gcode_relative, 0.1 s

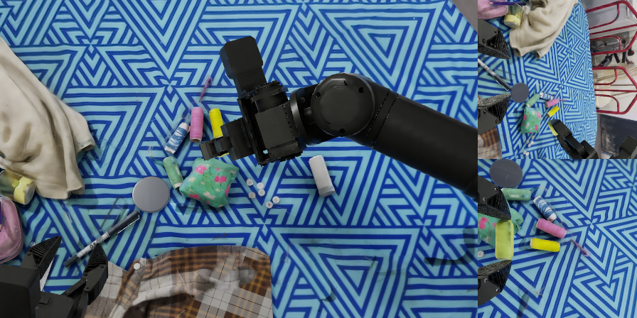R 545 -4 71, 31 18 -93, 12 -98 -15, 57. L 413 248 184, 74 -35 -57, -42 -91 0, 50. Camera 160 86 1098, 33 -9 -94, -27 -96 0

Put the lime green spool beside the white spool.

T1 G91 G1 X-4.3 Y-12.8 Z1.2 A-0.2 B0.0 C4.0 S44.4
